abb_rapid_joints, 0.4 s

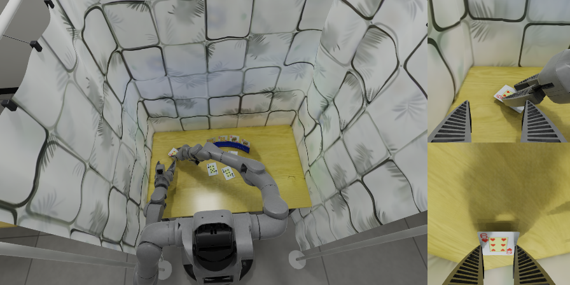R joints -15 -7 -77 -70 -118 42 11, 586 231 37, 41 53 -74, -79 61 -1, 53. L joints 104 16 -6 -140 -24 45 12, 493 273 101, 86 0 -50, 1 -100 1, 89. Camera -147 -12 1447, 49 -1 -87, -6 -100 -3
T_ROB_R: MoveAbsJ [-15.3,-6.9,-76.8,-69.8,-117.8,42.3,11.0], vmax, fine, tool0;
T_ROB_R: g_MoveTo 52.6;
T_ROB_L: MoveAbsJ [104.0,16.0,-6.2,-139.9,-23.6,45.2,11.8], vmax, fine, tool0;
T_ROB_L: g_MoveTo 89.0;

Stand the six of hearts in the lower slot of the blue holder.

T_ROB_R: MoveAbsJ [-17.4,-17.2,-75.7,-84.1,-116.0,43.8,13.6], vmax, fine, tool0;
T_ROB_R: g_MoveTo 45.9;
T_ROB_L: g_MoveTo 90.0;
